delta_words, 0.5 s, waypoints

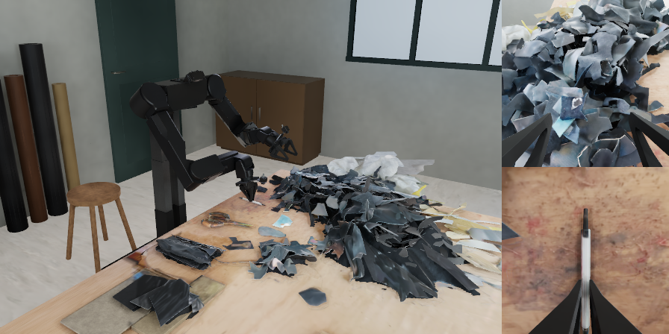R 1 820 1826, 19 97 -15, -59 -1 -81, 8. L 186 654 1945, 72 50 -48, -56 1 -83, 82. Camera 835, 0 34 94, 100 0 0

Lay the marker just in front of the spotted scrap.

R right 4 up 29 near 1 ccw 1 tipright 1 close 8 L right 0 open 1
